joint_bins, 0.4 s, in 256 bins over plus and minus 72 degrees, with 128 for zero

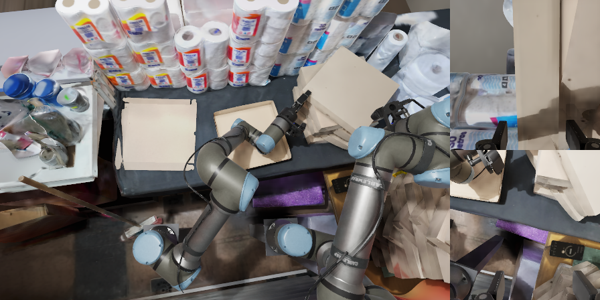R joints -108 -71 -91 -105 93 -38, 298 -500 600, 8 3 -100, 34 -94 0, 70. L joints -129 -148 -77 46 86 90, 606 -406 390, 71 -70 0, 0 0 -100, 60. Camera 78 3 1381, 28 -3 -96, -5 -100 2

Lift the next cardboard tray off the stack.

128 128 128 128 128 128 203 128 126 132 126 128 128 173
